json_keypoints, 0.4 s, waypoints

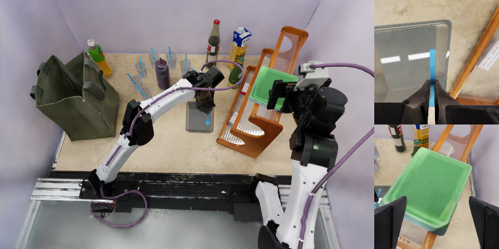R 254 -335 369, 97 -3 -24, 0 -100 9, 90. L 350 -114 89, 31 -21 -93, -3 -98 21, 5. Camera -144 -34 890, 46 1 -89, 2 -100 0
{"right": {"points": [137.8, -332.4, 397.3, 254.5, -280.5, 363.6, 254.2, -390.4, 373.7]}, "left": {"points": [313.6, -88.2, 200.9, 350.0, -126.0, 92.2, 350.7, -101.3, 86.8]}}

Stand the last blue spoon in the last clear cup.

{"right": {"points": [137.8, -332.6, 397.2, 254.5, -280.6, 363.7, 254.2, -390.5, 373.8]}, "left": {"points": [313.6, -66.8, 232.5, 392.8, -82.9, 143.3, 391.8, -62.7, 141.0]}}
